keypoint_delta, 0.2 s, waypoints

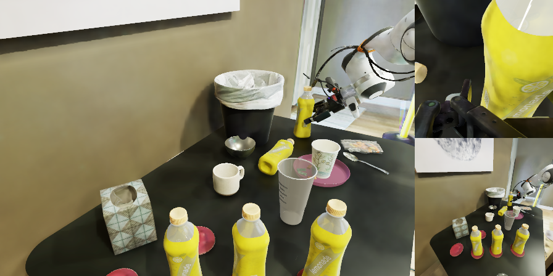R 400 479 1068, -81 55 21, 26 1 97, 88. Camera 564, -2 46 89, 100 5 0

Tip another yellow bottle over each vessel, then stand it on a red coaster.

R499501504515495572482493444
